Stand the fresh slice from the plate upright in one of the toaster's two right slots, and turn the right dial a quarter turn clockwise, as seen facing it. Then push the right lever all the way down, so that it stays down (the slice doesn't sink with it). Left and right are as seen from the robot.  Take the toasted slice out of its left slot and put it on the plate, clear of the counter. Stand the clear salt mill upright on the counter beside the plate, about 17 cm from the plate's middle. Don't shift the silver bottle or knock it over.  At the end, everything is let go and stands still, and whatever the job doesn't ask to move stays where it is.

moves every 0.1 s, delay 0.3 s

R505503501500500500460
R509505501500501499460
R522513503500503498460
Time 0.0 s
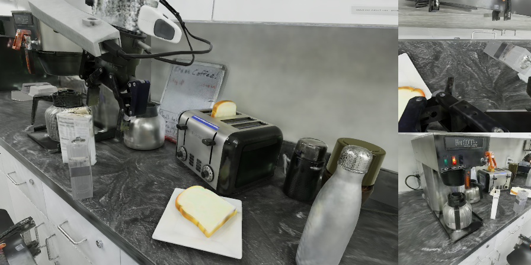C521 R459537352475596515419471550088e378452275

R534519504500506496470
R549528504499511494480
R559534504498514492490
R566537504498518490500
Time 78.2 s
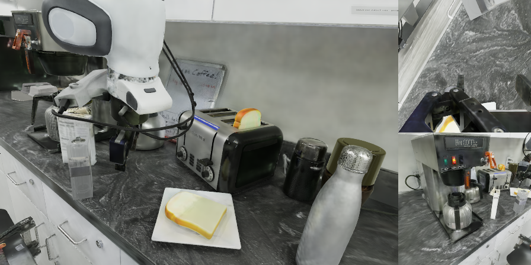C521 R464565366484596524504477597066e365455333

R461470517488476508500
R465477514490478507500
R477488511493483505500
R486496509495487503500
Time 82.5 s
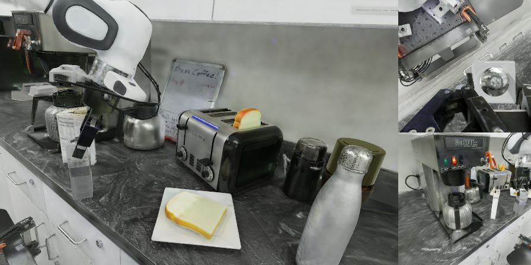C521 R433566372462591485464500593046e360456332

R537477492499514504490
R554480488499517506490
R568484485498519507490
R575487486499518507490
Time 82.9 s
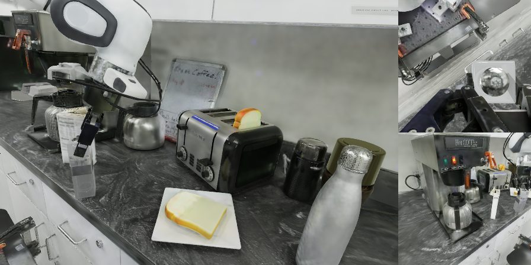C521 R436564371463592488469500595046e361456332

R569490492500516505490
R561491498502513503490
R541496502502508502490
R526501504501504502490
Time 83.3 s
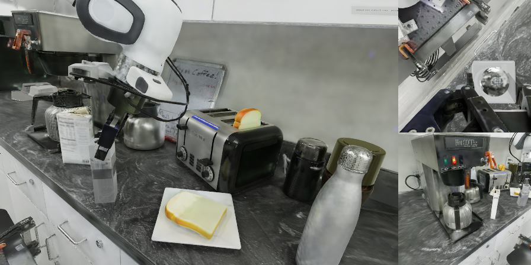C521 R451562365462592493486502599046e371453335

R514501504
R509498503e517498496
R509494501e512499498
R510492499
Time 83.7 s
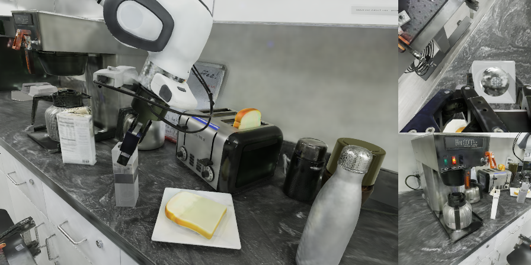C521 R464563364460592501500499600046e387449331

R510491499
R510490499
R508491498
R504493499
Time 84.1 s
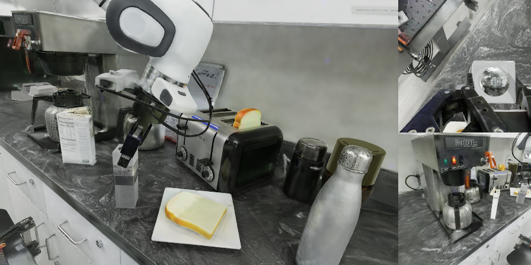C521 R464565365460591501500499600046e389449331

R499496499
R497498500
R496499500
R497500500
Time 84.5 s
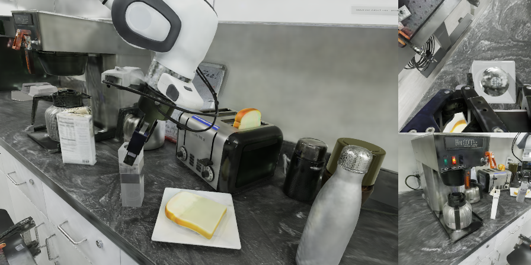C521 R467563365461592500499500600046e390449331

hold
hold
hold
hold
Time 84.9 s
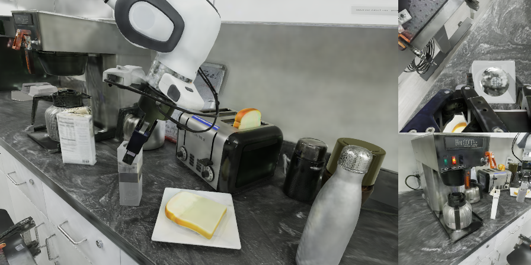C521 R467562365459591500499499600046e391449330

R500504500
R500508500
R500512499
R501515499
R502514499
R503512499
R504510499
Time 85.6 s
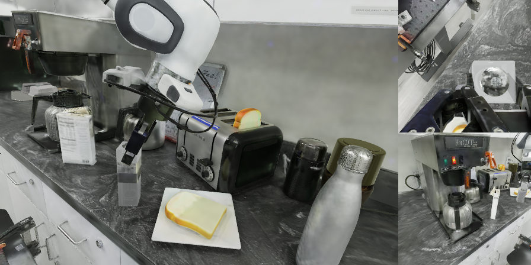C521 R466563365458591499498500600046e392449330

R504509499
R504509499501500497521
R504508499501500497521
R502507499500500498521
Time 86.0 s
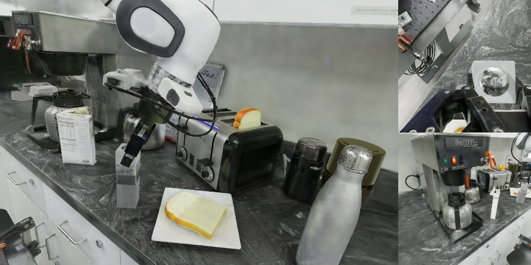C521 R465564365457590499498500600046e393448330

R501505500500500499513
R502499500
R504492500
R512475500
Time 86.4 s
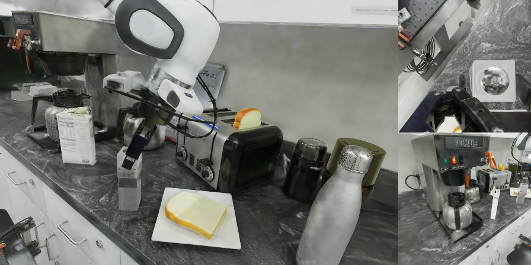C521 R467565365459591499499500600065e393448329

R519459500
R521444500
R519436499
R513444498
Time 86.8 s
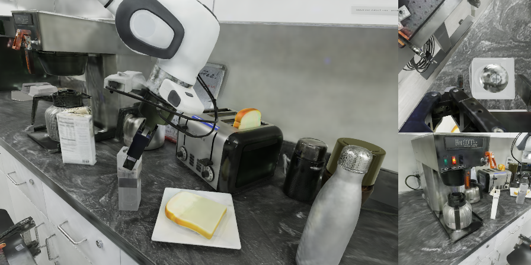C521 R468564365460592499498500600067e393448329

R508455497
R502470497
R498480496
R496486496
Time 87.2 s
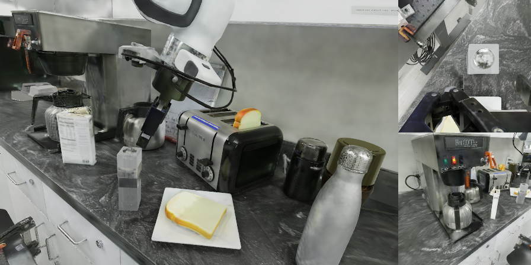C521 R475550366460592501498499600067e394448328

R495488496
R495489496
R495489496
R497490496
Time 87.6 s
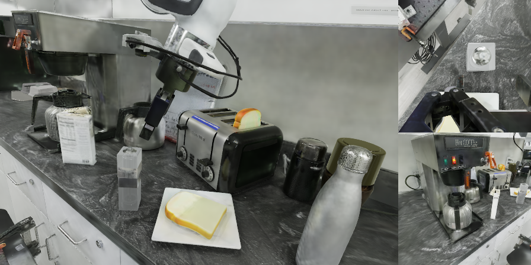C521 R476547366460592501498499600067e394448328

R499493497
R499496498
hold
hold
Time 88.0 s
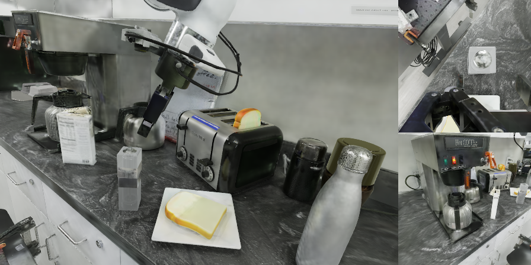C521 R475545365459591500498500600067e394448328

hold
hold
hold
hold
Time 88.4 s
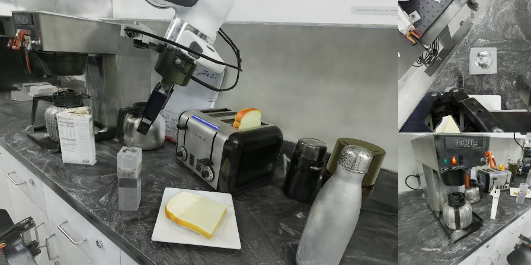C521 R475544365459591499498501600067e393448329

hold
hold
hold
hold
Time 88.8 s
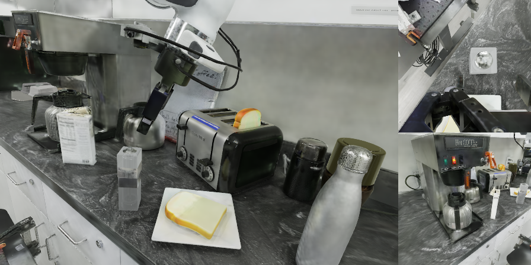C521 R475544365459591499498501600067e393448329

hold
hold
hold
hold
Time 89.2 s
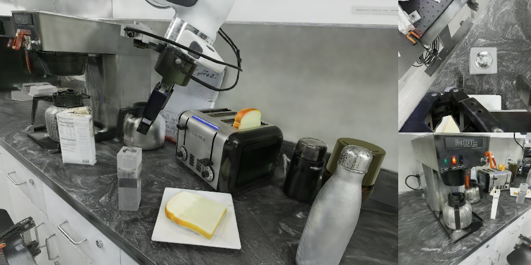C521 R475544365459591499499501600067e393448329

hold
hold
hold
hold
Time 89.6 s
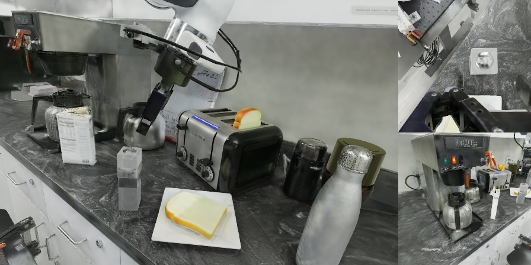C521 R474544365459591499499501600067e393448329

done
